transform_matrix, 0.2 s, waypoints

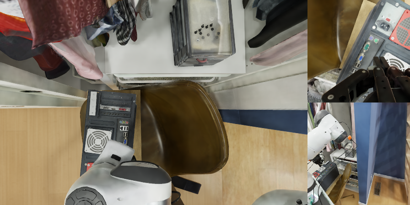R 197 301 34, -1 -8 -100, -69 72 -5, 6. Camera 372 317 731, 5 -7 -100, 37 -93 8
matrix: -0.720 -0.694 -0.007 0.197 -0.691 0.718 -0.081 0.301 0.061 -0.053 -0.997 0.034; gripper: 0.006

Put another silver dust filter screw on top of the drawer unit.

matrix: -0.786 -0.615 0.066 0.252 -0.619 0.781 -0.081 0.281 -0.002 -0.104 -0.995 0.085; gripper: 0.000
